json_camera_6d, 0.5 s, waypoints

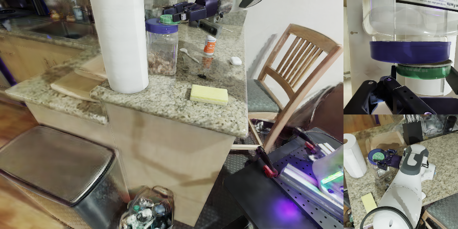R -7 -329 552, -91 36 -20, 39 62 -68, 70. Camera 313, 5 -75 -66
{"arm": {"position": [-0.007, -0.329, 0.552], "rotation": [0.124, 0.695, 0.708, 0.394, 0.621, -0.678], "gripper": 0.070}}

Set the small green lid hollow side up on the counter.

{"arm": {"position": [-0.007, -0.327, 0.557], "rotation": [0.128, 0.692, 0.710, 0.391, 0.623, -0.678], "gripper": 0.029}}
